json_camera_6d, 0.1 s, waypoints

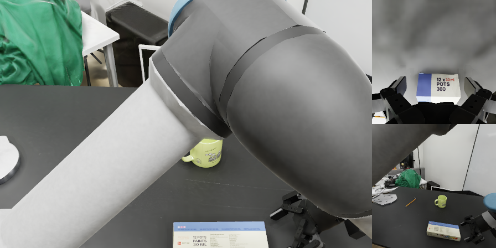R 204 246 873, -62 57 54, 2 70 -71, 85. Camera 821, 0 -71 -70
{"arm": {"position": [0.204, 0.246, 0.873], "rotation": [0.788, 0.424, 0.447, 0.024, 0.703, -0.710], "gripper": 0.085}}

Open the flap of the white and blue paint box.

{"arm": {"position": [0.201, 0.251, 0.875], "rotation": [0.785, 0.427, 0.450, 0.026, 0.701, -0.712], "gripper": 0.085}}
